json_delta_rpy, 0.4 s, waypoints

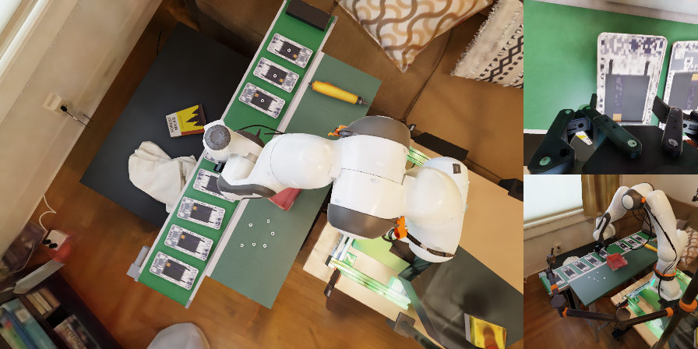R 569 132 287, 1 1 -100, -13 99 1, 80. Camera 374 217 1407, 5 -8 -100, -85 -52 0

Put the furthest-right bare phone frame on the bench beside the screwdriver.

{"arm": {"position": {"x": -76.7, "y": -164.2, "z": 38.9}, "rotation": {"roll": -0.8, "pitch": 0.8, "yaw": 0.0}, "grip": 0.45}}
